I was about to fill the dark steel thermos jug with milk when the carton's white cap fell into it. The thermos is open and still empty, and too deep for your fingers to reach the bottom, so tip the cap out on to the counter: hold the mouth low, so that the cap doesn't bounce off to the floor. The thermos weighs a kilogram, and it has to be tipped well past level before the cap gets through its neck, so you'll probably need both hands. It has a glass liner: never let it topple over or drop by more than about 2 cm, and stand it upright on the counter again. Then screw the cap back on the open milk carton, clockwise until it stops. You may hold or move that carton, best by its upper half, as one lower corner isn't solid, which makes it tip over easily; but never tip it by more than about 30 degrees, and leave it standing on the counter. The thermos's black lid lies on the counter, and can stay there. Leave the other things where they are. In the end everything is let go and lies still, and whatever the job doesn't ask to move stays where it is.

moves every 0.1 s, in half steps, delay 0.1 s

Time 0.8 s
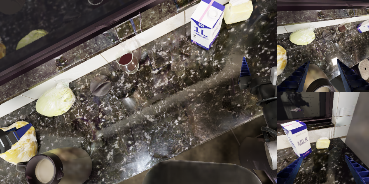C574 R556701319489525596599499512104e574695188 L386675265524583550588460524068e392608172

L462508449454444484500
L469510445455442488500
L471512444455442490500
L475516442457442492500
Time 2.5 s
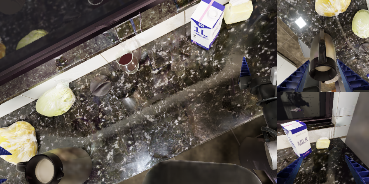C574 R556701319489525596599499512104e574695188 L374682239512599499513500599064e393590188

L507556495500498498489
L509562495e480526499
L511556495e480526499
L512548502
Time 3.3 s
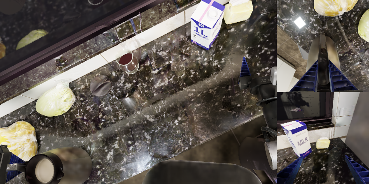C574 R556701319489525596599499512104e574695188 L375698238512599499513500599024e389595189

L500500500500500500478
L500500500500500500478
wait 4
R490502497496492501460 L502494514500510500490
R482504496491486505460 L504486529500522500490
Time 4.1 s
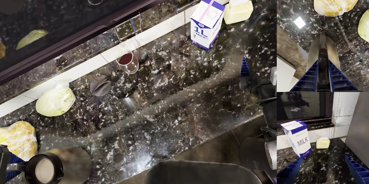C574 R555702318486527595599500515091e578693189 L376697239512599498515500599024e388595191

R471504492487474508468 L511488554500542500490
R459506489482464512487 L514494577502558500490
R457510488478460511500 L525498584502564500490
R453510488476458511500 L531496583502564500490
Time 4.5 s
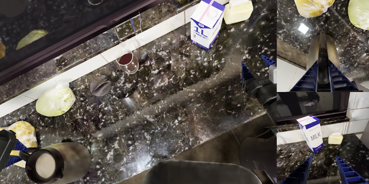C574 R546703316461536585592512537059e594684196 L379696251511599493551500586024e383599201

R451510487476456511500 L540496578502564500490
R451514487476456513500 L547496575502562500490
R451516487470460514500 L557496568502564500490
R447516487464462513500 L562496565502564500490
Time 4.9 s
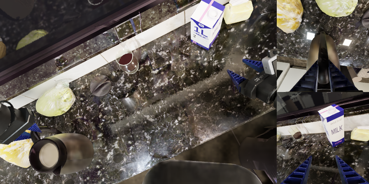C574 R535705312435543563576528559059e608671210 L387696264507599489581501558024e379604214

R440514484456470514500 L569496558500564498490
R433514485450480513500 L574496552500564498490
R428514482442492510500 L580496547502564500490
R426514482432502507500 L585496544502566500490
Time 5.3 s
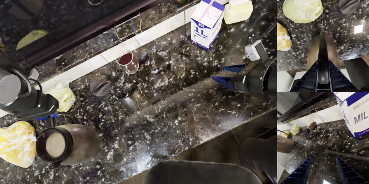C574 R522709308421552532560557556059e606669228 L401696275502599487599500515024e379610229

R432512483431512501500 L590496538502566498490
R437512486432520497500 L592494536502564498490e534504577
R442512484432524493500 L597494531502564500490e544494579
R446512485433528489500 L597494527502562500490
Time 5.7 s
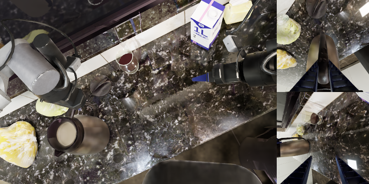C574 R508711304423562511563576513059e597668244 L420696283496599488595499468024e384615245

R447510487433530487500 L598496521500558500490
R447510487435532487500 L598496519500554500490
R449510487433532487500 L603496518502552500490
R450510485433530487500 L601494517502548500490e577488561
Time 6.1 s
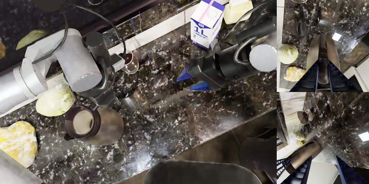C574 R496713300430571492565560454059e584666257 L443697287491599490570499428024e398615262

R449510487433532487500 L599494513502542500490e582484553
R450508485433532487500 L597494511502538500490
R453508488439530490500 L576502506502528498490
R455510490443528490500 L554508507502518498490
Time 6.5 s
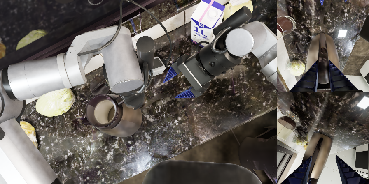C574 R486715297432569476556528422059e572666263 L461697288489599493549499413024e411615272

R467508492455522490500 L525504507502508500490
R476506495469516494500 L509498505
R490502499486508498500 L499496504
hold
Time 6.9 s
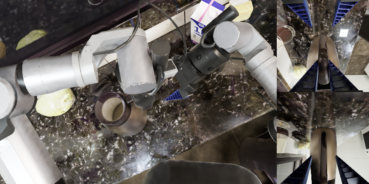C574 R480716296431564467544501410059e563666266 L466698288489599494544499410024e416615274

L500498502
hold
hold
hold
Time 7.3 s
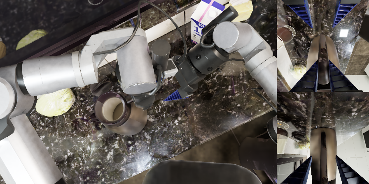C574 R480716295431564466544500410059e563666266 L466697288489599494544500410024e416615274

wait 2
R489510494500500500489
R477522489500500500489
R460536479498500500494
R453544476
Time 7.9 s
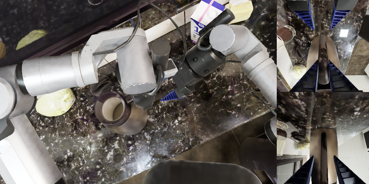C574 R476719294431564467544501410050e561667265 L466697289489599494544500410024e416615274

R459542476
R466538481
R472532484
R474528484
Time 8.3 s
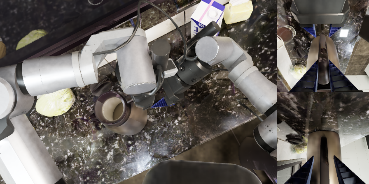C574 R467727290431564466544500410049e555671264 L466697289489599495544500410024e416615274

R485516492500500498460
R496508497500500498460
R500502500500500500465
R500502500500500500483
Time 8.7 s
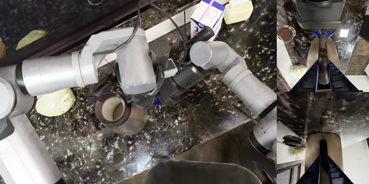C574 R466729289431564466544500410019e553672263 L466697289489599495544500410024e416615274

R500502500500500500482
R500502500500500500482
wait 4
R506482501 L508480503498500502490
R512462504500500502490 L515460508
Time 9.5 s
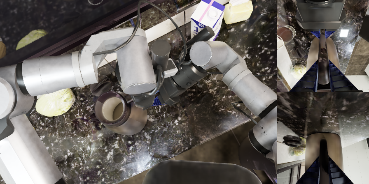C574 R466728289431564466544500410019e554671263 L466697289488599494544500410024e417615274

R544448518502500498490 L542446520505500493490
R571444528505500493490 L563442525511500481490e517460492
R588442536508498487490 L569444527514500472490e498460484
R590442536508498485490 L563448527516500468490
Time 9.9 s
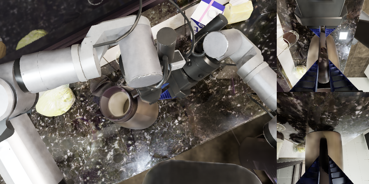C574 R477718294434568468543500410019e562667265 L474688292495600497544500410024e419610274

R592444538511500481490 L561454524519502464490
R594444539511500479490 L558458522519502462490
R594444537511500477490 L554466519519502460490
R598444537512502473490 L552474517520502458490e450488467
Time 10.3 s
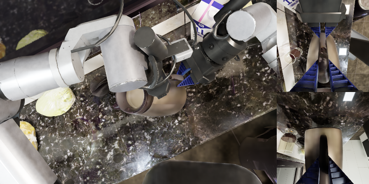C574 R499706303445580474543500410019e572656268 L487679297525596512543500410024e411607269

R598456537514502470490 L549504515520502458490e448498467
R596470537516502468490e532434504 L544528516520502458490
R581490529514502468490e528442502 L533562506517502460490
R568502523515502466490 L526582503515502462490
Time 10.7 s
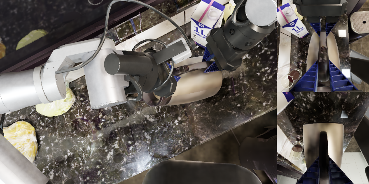C574 R518700311465592484541500409019e578645269 L498682301554580526542501409024e401612264

R537504509515500466490 L507594493510502469490
R516498500517500466490 L495596489508502473490
R495494493514498472490 L486584486505502478490
R483490490511496477490 L482574485502500484490
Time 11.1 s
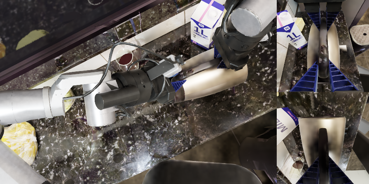C574 R524702312486599494539499408019e578639270 L499697302569565531540502408024e394623262

R477486491508498483490e478462511 L481552487499498490490
R475484491508498487490e481458510 L481538489499498494490
R480482495507498491490 L485522494501498494490
R480482495505498495490 L487518492
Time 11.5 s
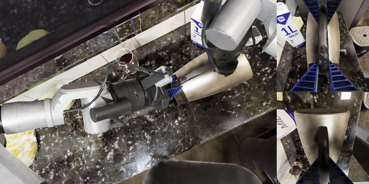C574 R520701310499600499539499408019e574634272 L497705300574559533540501408024e390632258

R484482496503498494490 L491514495498498498490
R484482496505498495490 L491514495
R484482496e490468503 L491512495498500498490
R484482496503498496490e490464503 L493512495
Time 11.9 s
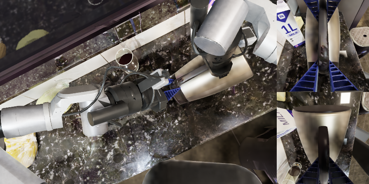C574 R518700309504600501540499408019e571632273 L495707299575557533540501408024e388635256

R486482498505498495490 L492512497
R484484496 L492514497
R484486496503500496490 L492514497498498498490
R484486496503500496490 L492516497
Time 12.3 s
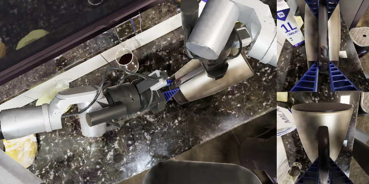C574 R516698308508600503540499408019e568627274 L494708299576556533540501408024e387636255

R484488496504498497490e486472500 L492516497
R486488496504500497490e486468500 L494514497
R486486496503498496490 L494514497
R482488496503498496490 L494516497498500498490
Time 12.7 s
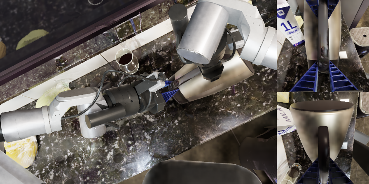C574 R515697307512599505540499408019e565624274 L494709298576556533540500408024e386637253

R481488493503500496490 L494518497
R481488493505500495490 L494520497
R479488493505498493490e472472500 L494522497
R477488493505498493490e466470499 L496524497
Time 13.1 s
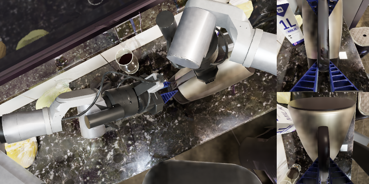C574 R512697306518598507539499408019e560622275 L493712298577555533540500408024e386639253

R475488493505498493490 L496526497498498500490
R475490491505500493490 L496524497
R483492494 L498518498e503502504
R490492499 L498510500e505494507
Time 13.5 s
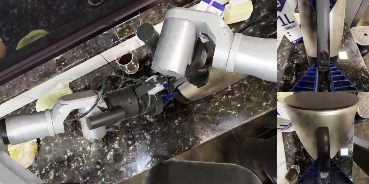C574 R509697305523597510540500408019e555620275 L493715298577554534540500408024e386642252

R494492499 L498506500
R492492499 L498506498
R492492499 L498506498
R492492497 L498506500
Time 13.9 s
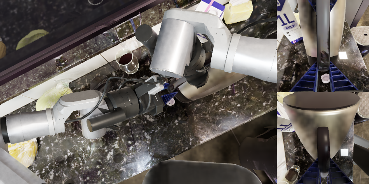C574 R509697305523597510540500408019e555620275 L493715298577555534540500408024e386641253

R494492497 L498506500
R494494499 L498506498
R496496499 L498506498
L496506497
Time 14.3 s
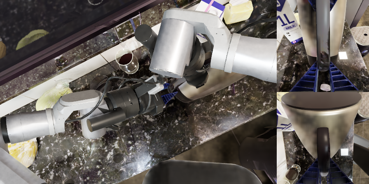C574 R509696305523597510540500408019e555619275 L493715298577554534540500408024e387641253

L496506497
L498506498
L498506498
L496506497
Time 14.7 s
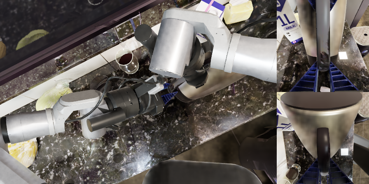C574 R508696305523597510540500408019e555619275 L493715298577554534540500408024e386641253

L496506497
L498506498
L498506498
L496506497
R509492505497500506490 L496486497
R519484509494500511490 L496468497
R538486515491502521490 L502444500497500504490
R550492519486502526490 L506430499497500506490
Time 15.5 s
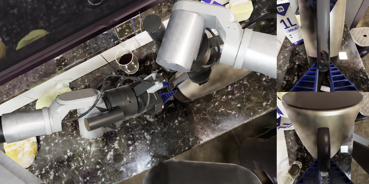C574 R511693306513599506541501409019e562619273 L492709298576556533541499409024e387633254

R554504519486504530490 L514424504496502512490
R552514517484504532490 L519428507494504517490
R545522512484506532490 L523426509495506520490
R535524507484506532490 L523424511495506522490
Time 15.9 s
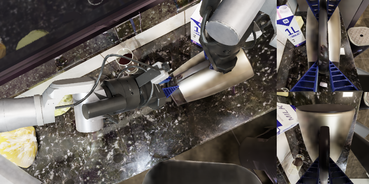C574 R518692310491600497540501409019e576623271 L495696299571564530540498408024e392617257

R507514491484508530490 L510414503492506527490
R483500478484510532490 L495398495490508533490
R453496457486510532490 L480390481487510541490
R435500445486512532490 L475386474487514541490
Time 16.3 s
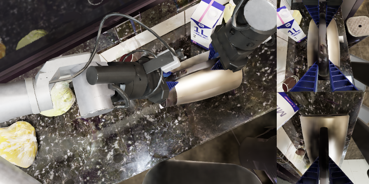C574 R517692307467594489535501406019e584629268 L493682297555581520537499407024e401601258

R420526437488510531490 L472428470491514537490
R414544436488510527490 L466472469491512535490
R411556430489510523490 L461500460490510533490
R408560433491508521490 L461510460492510529490
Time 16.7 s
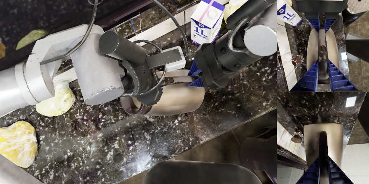C574 R498696295445582487526501403019e589638265 L482672290526596507528500404024e408593258

R406562431491506519490 L457520456492510527490
R406562431492508517490 L455528456492510527490
R406562431494508515490 L452534453495510526490
R406562431494508515490e468572496 L450538451495510524490
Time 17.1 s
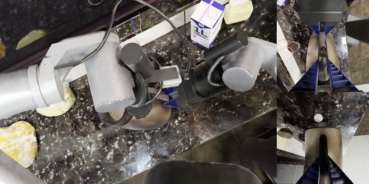C574 R481706285435575488520502402019e587648264 L472677282507600502522500402024e411592259

R408564433492506513490e460576495 L448544451495510522490
R410564434492506513490 L448548451495508520490e506496501
R428564446495506509490 L457550460496506514490e504500501
R447562457495504505490 L468550469499506508490
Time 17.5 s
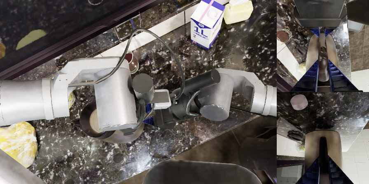C574 R462717274428569490515501401019e579660264 L460686273490599498517500401024e412592259

R471550472 L486540482
R485540478 L498530488
R492530485 L503522494
R492526485 L503518494498502498490
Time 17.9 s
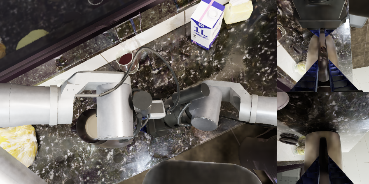C574 R457725271427568490514501401019e575666263 L455694270487599499515501401024e411593260

R496518487 L505510495
R498512488 L504504497
R500510488498502500528 L504502497498500500524
R499510490498502500528 L504502497498500500524
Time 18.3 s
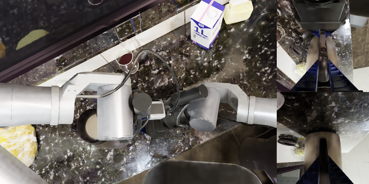C574 R456726271426567491513501401023e574667262 L455695269487599499514500401027e412593261

R502510488498498500523 L504502497500500498519
R504514486496498499505 L503502496
R505512493
R503508494
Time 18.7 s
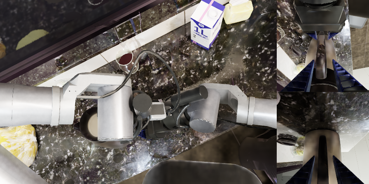C574 R455727269426567490513500401046e574667262 L456696269488599499514500401045e412593261

hold
hold
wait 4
R518484502 L508494501
R533470506 L516488502
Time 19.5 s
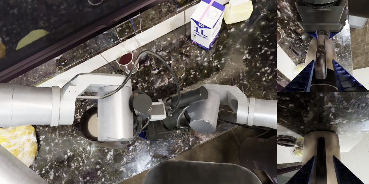C574 R457727269426567489513499401046e576666261 L456695269488599498514500401045e413593261

R558450518510496499500 L529480506
R572438524518492498500 L537474509
R573452542543480494500 L544482520500482498461
R566472553566468493500 L546492530503466494461
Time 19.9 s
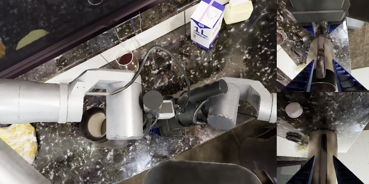C574 R471718274429570495521515403046e586659260 L464691270489599498519500402032e417592263

R563482559572466491500e543470483 L541506538503458492475
R563486561570468491500e541478477 L533516539503454490494
R561486559570466491500 L529520538501450490500
R561486559570466491500 L529520538501450490500
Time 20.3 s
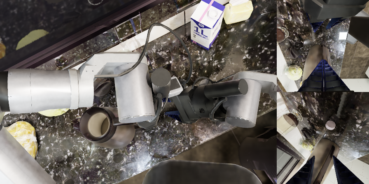C574 R484715287432572516546558433046e595651257 L472694278496600498550500414004e421593265

R561486559570466491500 L531522538503450490500
R563488557570468491500 L529522538503452490500
R565490559570468489500 L526530536501452492500
R565492557570468489500 L524536533501450492500
